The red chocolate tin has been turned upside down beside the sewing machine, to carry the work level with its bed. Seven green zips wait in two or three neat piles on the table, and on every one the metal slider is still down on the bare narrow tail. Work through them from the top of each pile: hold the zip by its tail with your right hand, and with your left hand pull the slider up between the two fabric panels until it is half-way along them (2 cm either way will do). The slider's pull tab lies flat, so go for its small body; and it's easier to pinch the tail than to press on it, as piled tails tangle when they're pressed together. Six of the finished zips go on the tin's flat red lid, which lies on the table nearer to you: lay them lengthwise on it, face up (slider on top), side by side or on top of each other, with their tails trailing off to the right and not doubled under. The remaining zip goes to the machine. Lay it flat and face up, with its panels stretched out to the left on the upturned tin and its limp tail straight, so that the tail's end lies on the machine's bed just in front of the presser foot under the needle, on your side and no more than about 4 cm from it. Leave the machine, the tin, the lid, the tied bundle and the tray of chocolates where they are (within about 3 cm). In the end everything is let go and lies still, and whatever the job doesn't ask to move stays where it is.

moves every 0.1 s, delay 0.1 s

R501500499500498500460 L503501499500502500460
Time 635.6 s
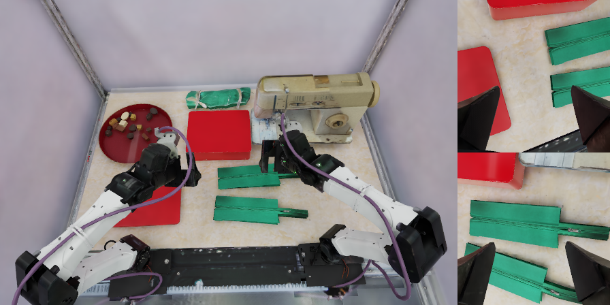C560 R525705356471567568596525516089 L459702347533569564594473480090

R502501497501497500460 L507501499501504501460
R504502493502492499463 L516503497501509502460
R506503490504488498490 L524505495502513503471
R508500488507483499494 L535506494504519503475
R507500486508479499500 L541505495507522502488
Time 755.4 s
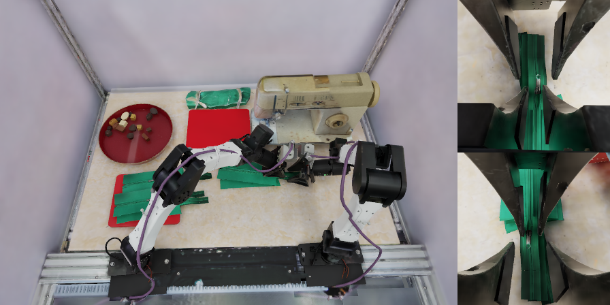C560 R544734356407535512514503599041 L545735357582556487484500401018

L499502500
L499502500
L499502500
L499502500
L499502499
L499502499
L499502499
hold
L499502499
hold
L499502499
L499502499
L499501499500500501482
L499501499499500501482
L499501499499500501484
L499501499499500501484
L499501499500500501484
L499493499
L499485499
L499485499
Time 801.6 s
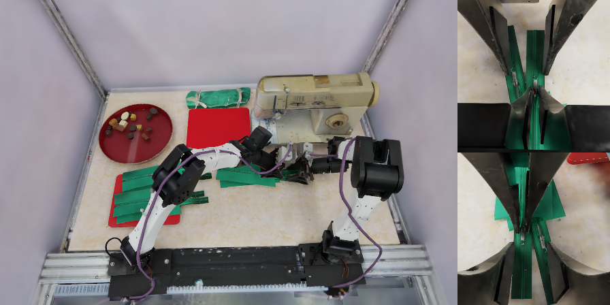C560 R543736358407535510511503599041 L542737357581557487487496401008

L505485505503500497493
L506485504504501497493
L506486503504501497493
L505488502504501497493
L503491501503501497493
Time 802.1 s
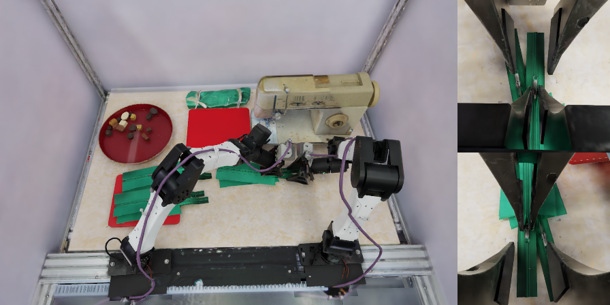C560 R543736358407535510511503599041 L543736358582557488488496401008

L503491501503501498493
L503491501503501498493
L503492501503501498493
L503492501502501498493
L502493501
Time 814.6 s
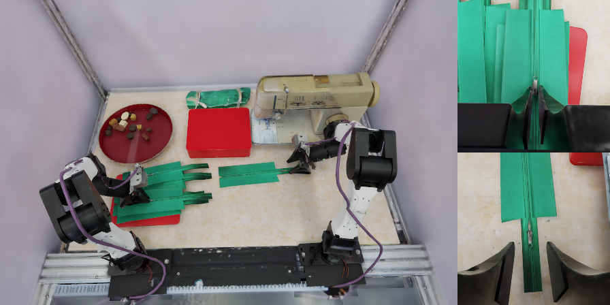C560 R545733363412546494495503600041 L425728332576564509516494402008

hold
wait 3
L500501501
L500503501
L500503501
L500503502
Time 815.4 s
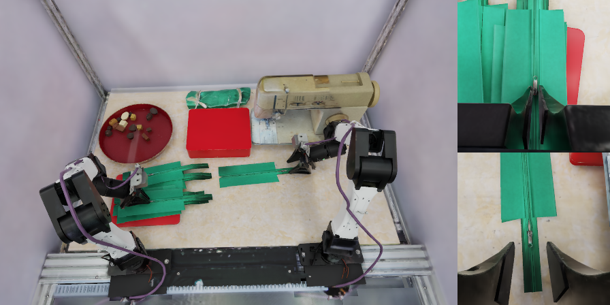C560 R545733363412546494495503600041 L425728331577564508516492402008

L499502503501500500515
L499502503501500500515
L499502503501500501513
L499502503
L499502503
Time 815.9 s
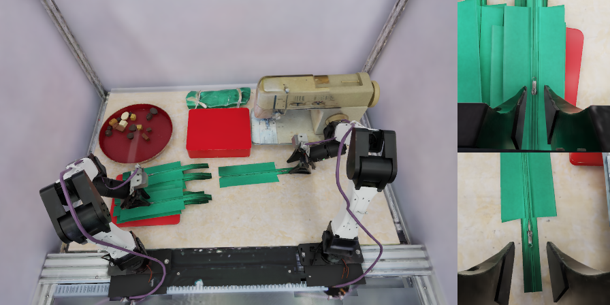C560 R545733363412546494495503600041 L425728331577564508516492402022

L499502503
L499502503
L499493502
L500484501
L500479501
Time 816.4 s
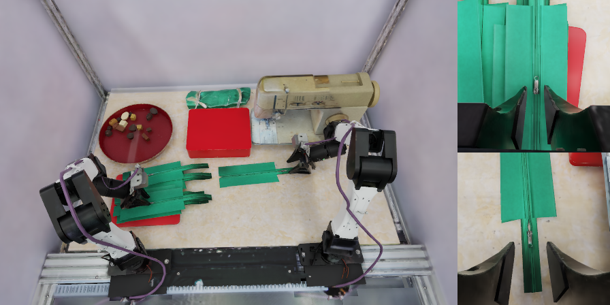C560 R545733363411546494495503600041 L425728332576564508516493402022

L500474501
L500477500
L501482499
L500487505500498499500
L497489513500497498500
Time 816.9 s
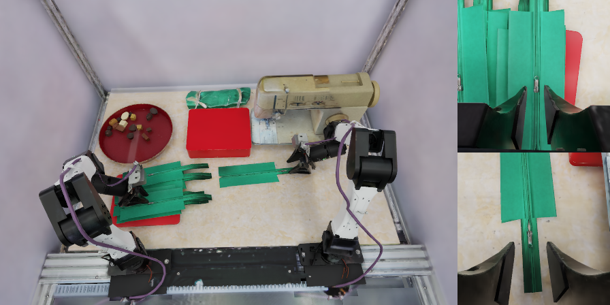C560 R545733363411546494495503600041 L425724332576564508516493402022

L493489528500493497500
L491491540500490494500
L492492543499488493500
L491493545501487493495
L493492543502488494495
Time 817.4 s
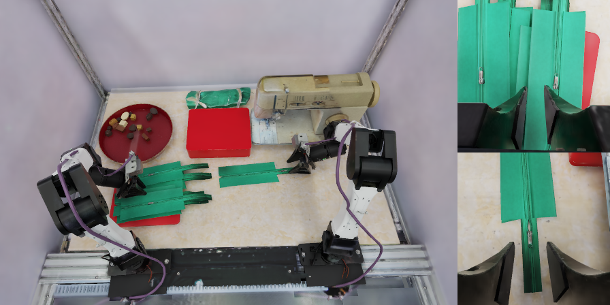C560 R545733363411546494495503600041 L421724342577562513524491403021

L494492540503490494500
L496492536503491494500
L498492532503492495500
L499493527503493495500
L500494525503494496500
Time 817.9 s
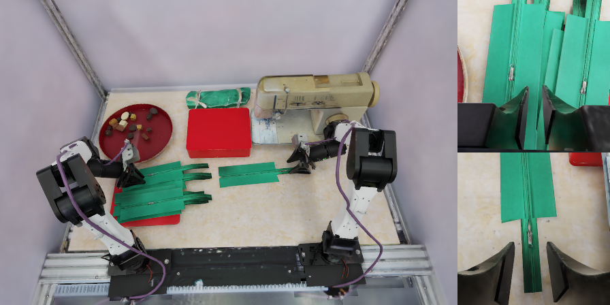C560 R545733363411546494495503600041 L419725351578560520532489406017

L500495523503495496500
L500495522503496496500
L500494521504496497500
L500494519504497497500
L501495516504498497500
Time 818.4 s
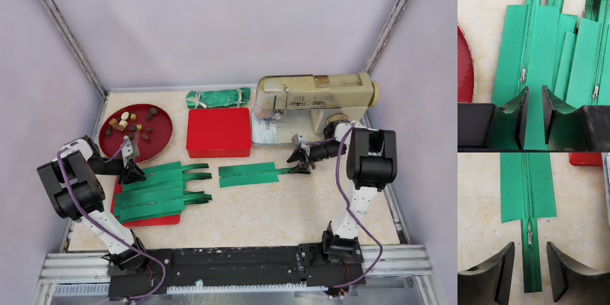C560 R545733363411546494495503600041 L418726356578558523536488407017

L502494514504498497500
L502493512504498498500
L502491512504498498500
L503491511504499498500
L503490510504499498500
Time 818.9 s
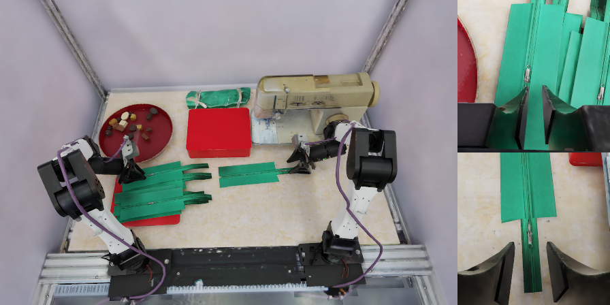C560 R545733363411546494495503600041 L418727356578558523536488408017

L503490510504499498500
L502491509503499498500
L501492508503499499500
L500494505
L500497502
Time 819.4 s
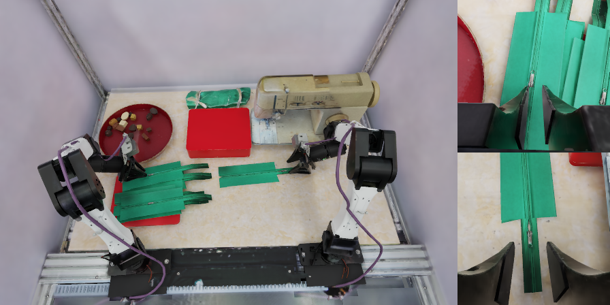C560 R545733363411546494495503600041 L418725359579556525537490408017

hold
hold
hold
L502501502498503501500
L504503503496506501500
L506506504494507501500
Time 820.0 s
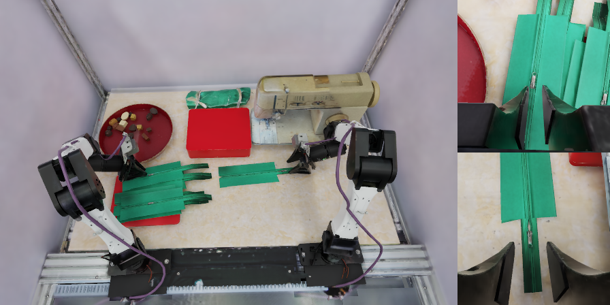C560 R545733363411546494495503600041 L419724360579556526536491407017

L506514498490507500500
L506519492488507500500
L503518489489506500500
L501517489491505501500
L500518488493503502500
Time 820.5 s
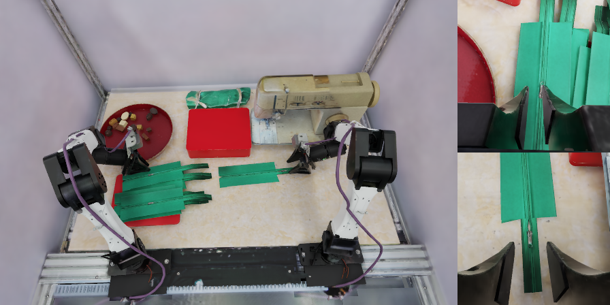C560 R545733363411546494495503600041 L421725363581556519531488406017

L499517488493503502500
L499517488494503502500
L499518488494503502500
L499517489494503502500
L499517489494503502500
L499517489494502502500
L499516489494502502500
L499516489494502502500
L500514489495502501500
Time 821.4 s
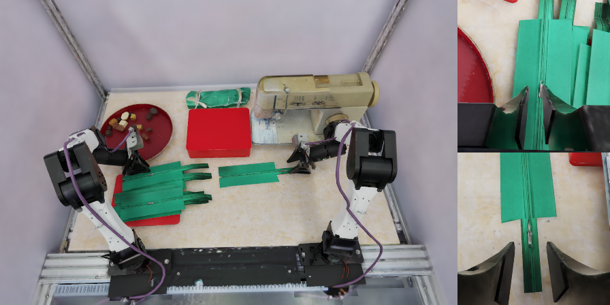C560 R545733363411546494495503600041 L421727363581557517530487406017

L500511491496502501500
L500505495
hold
hold
hold
